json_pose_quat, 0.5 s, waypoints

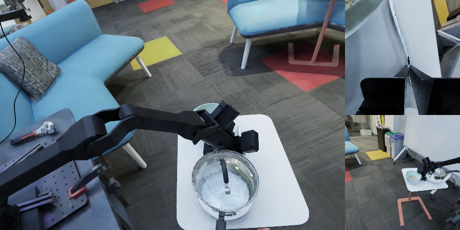R 635 -120 18, 55 -27 -79, 49 -67 56, 2. Camera 322 -390 628, 27 66 -70, 84 -52 -18
{"arm": {"position": [0.635, -0.120, 0.018], "rotation": [0.233, 0.887, 0.331, 0.220], "gripper": 0.002}}

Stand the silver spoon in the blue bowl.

{"arm": {"position": [0.640, -0.127, 0.040], "rotation": [0.250, 0.879, 0.342, 0.218], "gripper": 0.000}}
